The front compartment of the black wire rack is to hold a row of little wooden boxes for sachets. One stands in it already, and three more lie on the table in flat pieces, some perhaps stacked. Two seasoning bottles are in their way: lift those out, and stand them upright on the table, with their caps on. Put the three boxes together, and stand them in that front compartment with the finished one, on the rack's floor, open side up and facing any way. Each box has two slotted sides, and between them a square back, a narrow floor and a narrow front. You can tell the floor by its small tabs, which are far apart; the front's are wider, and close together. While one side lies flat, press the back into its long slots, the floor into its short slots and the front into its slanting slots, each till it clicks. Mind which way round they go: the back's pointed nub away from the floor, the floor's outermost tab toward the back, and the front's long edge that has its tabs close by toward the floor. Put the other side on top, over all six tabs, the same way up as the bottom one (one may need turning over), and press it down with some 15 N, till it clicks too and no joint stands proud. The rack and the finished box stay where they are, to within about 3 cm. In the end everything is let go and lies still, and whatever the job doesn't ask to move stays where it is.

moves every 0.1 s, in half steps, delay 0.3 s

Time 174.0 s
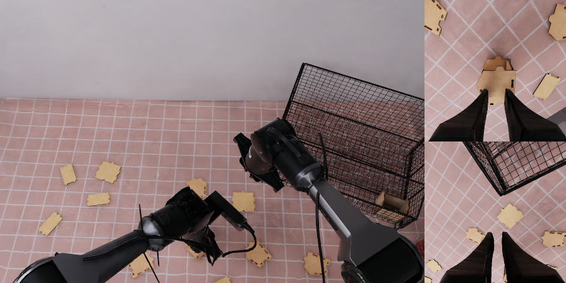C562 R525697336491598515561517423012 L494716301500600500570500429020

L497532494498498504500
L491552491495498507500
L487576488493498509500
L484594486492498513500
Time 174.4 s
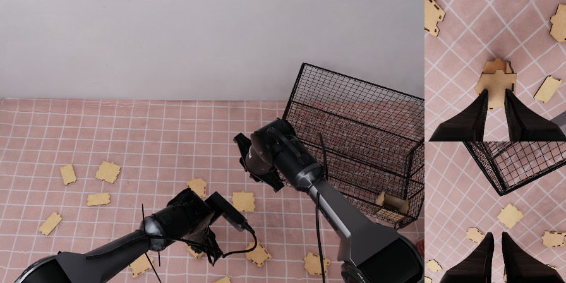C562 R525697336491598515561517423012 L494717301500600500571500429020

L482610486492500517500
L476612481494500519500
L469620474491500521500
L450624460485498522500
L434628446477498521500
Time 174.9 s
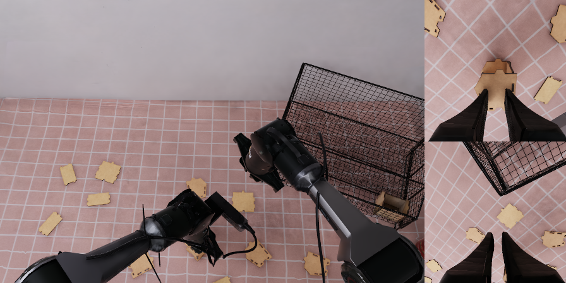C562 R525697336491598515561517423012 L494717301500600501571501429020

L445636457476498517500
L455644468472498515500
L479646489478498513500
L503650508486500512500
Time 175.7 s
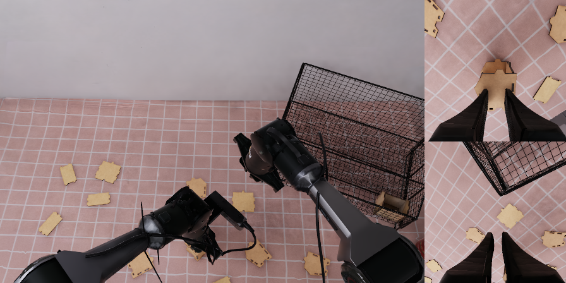C562 R525697336491598515561517423012 L494718302501600498571498429020

L447640455487500521500
L433634441479498520500
L441638453476498517500
L452642464472498515500
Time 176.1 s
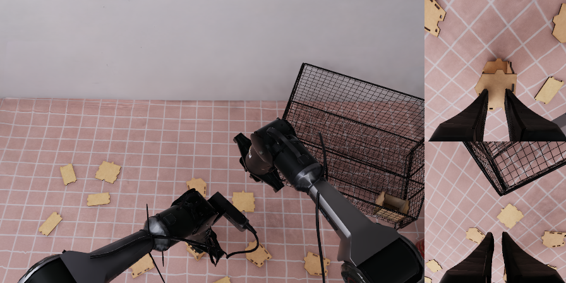C562 R525697336491598515561517423012 L494717301498600502571502429020

L472646482476498513500
L492650501484500512500
L503650508492500515500
L514652516500500514500
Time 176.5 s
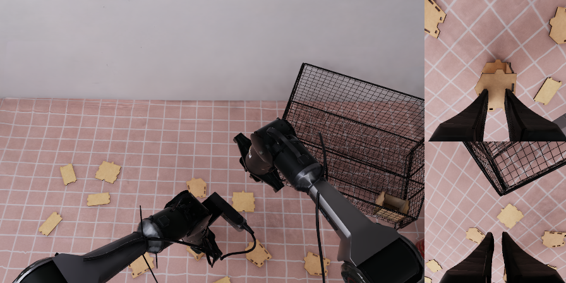C562 R525697336491598515561517423012 L494718301503600500571498429020

L496646500500500518500
L478640481499500522500
L484586486501500510500
L491532491500500500500
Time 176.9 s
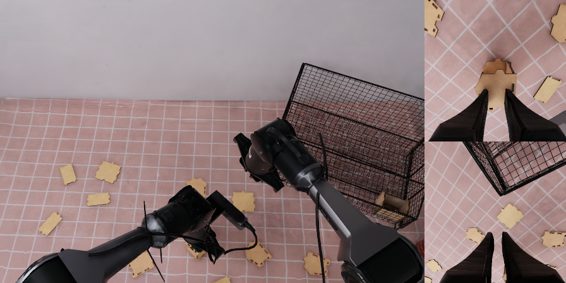C562 R525697336491598515561517423012 L494718302499600499571500430020

L495498495498500496500
L496468500499500494500
L494478499
L494480503
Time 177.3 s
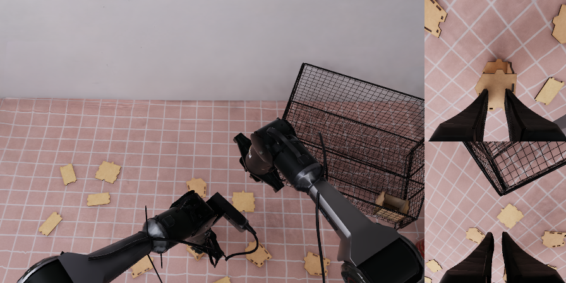C562 R525697336491598515561517423012 L494717301499600502571502429020

L495484505
L497488506500500496500
L498492504500500496540
L498492502500500498540
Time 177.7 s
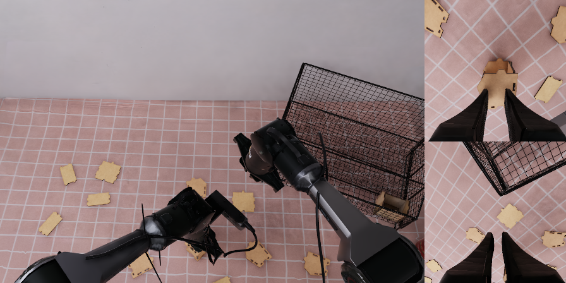C562 R525697336491598515561517423012 L494716302499600501571501429020

L498492498500500498534
L498492498500500498515
L500492498500500498505
L498492498
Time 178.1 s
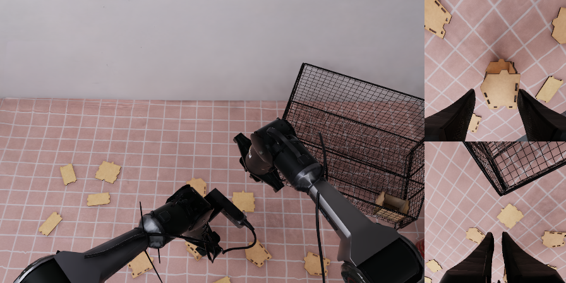C562 R525697336491598515561517423012 L493716303500600501571501429058

L498494498
hold
hold
hold
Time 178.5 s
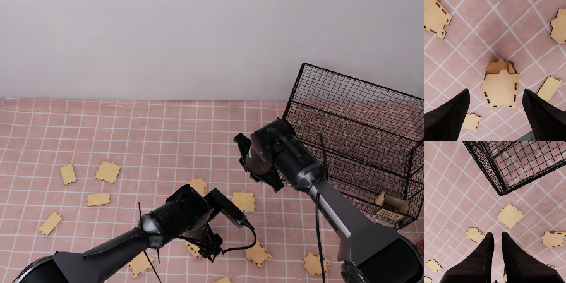C562 R525697336491598515561517423012 L494715303501600501571500429067

hold
hold
L497502496500500500460
L495504493500500500460
L491506491500500502466
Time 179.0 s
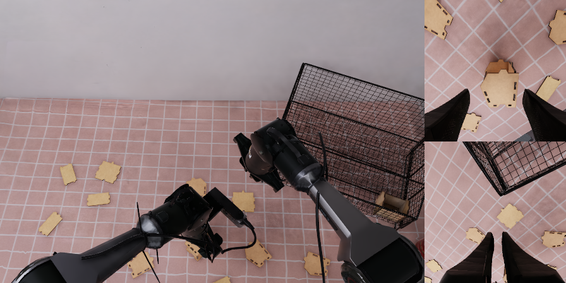C562 R525697336491598515561517423012 L494715303501600501571500429067

L491508489500500502485
L493508491500500502495
L498508496
L502506500
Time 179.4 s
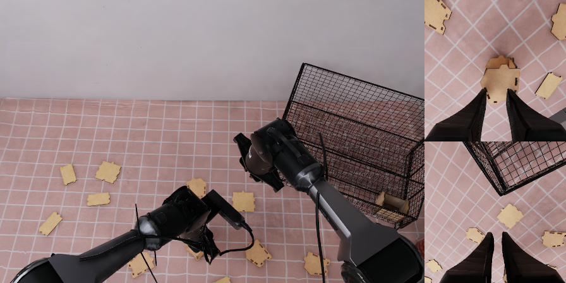C562 R525697336491598515561517423012 L492715301500600500571500429020

L504506502
L506508503
L506512501
L506518503
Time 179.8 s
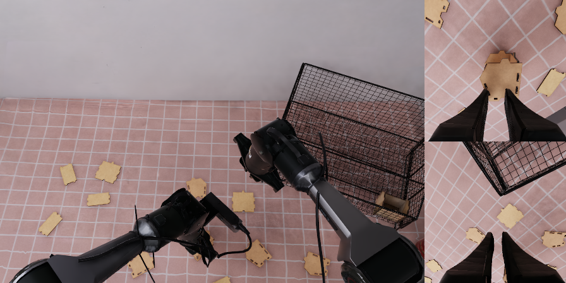C562 R525697336491598515561517423012 L491716300499600499571500429020

L508524503
L509548507
L509572509
L511604511
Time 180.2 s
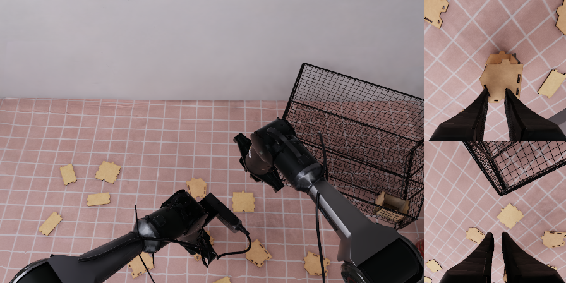C562 R525697336491598515561517423012 L491717300500600500571500429020

L512634516
L518636518504498500500
L518648518
L516644516505498505500
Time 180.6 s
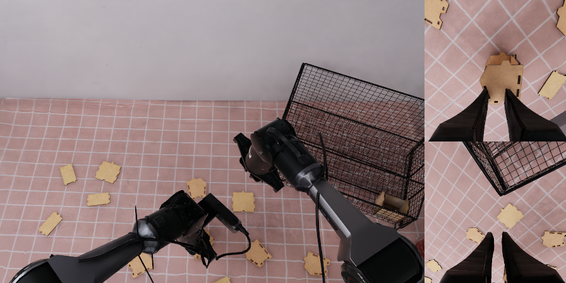C562 R525697336491598515561517423012 L491717301500600500571500429020

L513640512505500507500
L500646502501498506500
L487652492498498504500
L494660503496498502500
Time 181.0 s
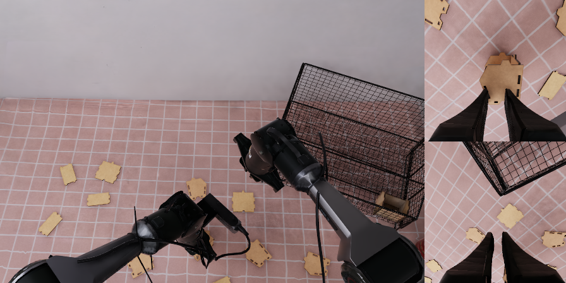C562 R525697336491598515561517423012 L491717301500600502571501429020

L498666514492498501500
L515670526494498501500
L531674540498498502500
L541674545503500504500
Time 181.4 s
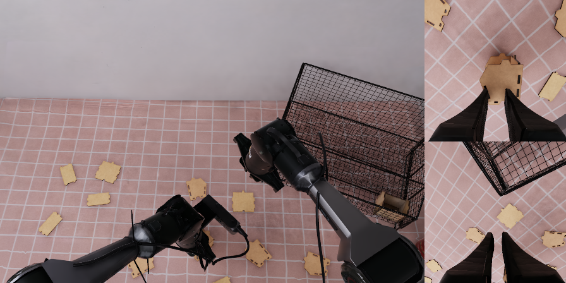C562 R525697336491598515561517423012 L491718301504600503571499429020

L547680546507500507500
L535678530509500507500
L522676517509498509500
L505672505505500507500
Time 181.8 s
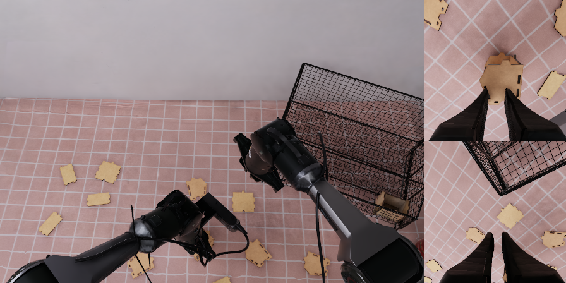C562 R525697336491598515561517423012 L491718301502600500571498429020

L491664493500500504500
L490662497496498502500
L490662503492498501500
L501650510490500501500
